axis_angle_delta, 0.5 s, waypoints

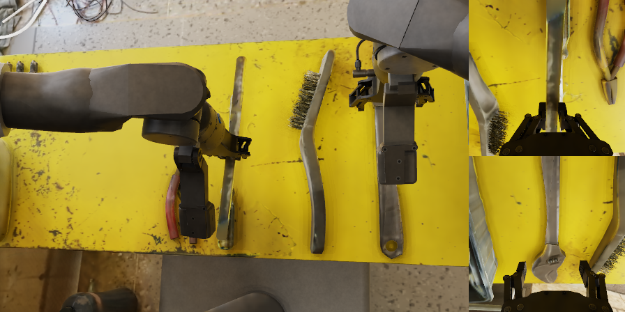R 365 -258 118, 0 0 -100, -4 100 0, 71. L 298 -18 81, -2 0 -100, 8 100 0, 16. Camera 156 -206 843, 18 23 -96, 4 -97 -22

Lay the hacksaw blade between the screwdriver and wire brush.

right position: 0.0 0.0 0.0; gripper: 7.2
left position: -1.0 -3.5 -3.3; rotation: 0.02 0.07 1.00 4.1; gripper: 0.0
